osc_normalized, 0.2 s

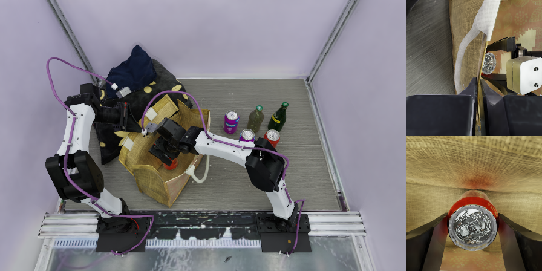R 255 147 101, 26 56 -78, 90 -43 0, 66. L 307 242 210, 27 -75 -60, -42 -66 63, 4. Camera -175 -2 971, 51 0 -86, 0 -100 0

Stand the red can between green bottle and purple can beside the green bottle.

[0.001, -0.010, 0.135, 0.002, -0.002, 0.000, 0.46, 0.000, 0.000, 0.000, 0.000, 0.000, 0.000, 1.00]
